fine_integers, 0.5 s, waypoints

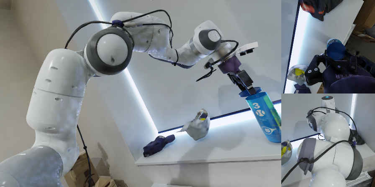R 717 -231 230, 8 -9 -99, -82 -57 -1, 77. Camera 35 -463 410, 60 80 3, 72 -52 -45
71721,-23120,23035,27329,-14397,1726,7659

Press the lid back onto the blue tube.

72413,-23994,22520,27301,-14033,1897,3680
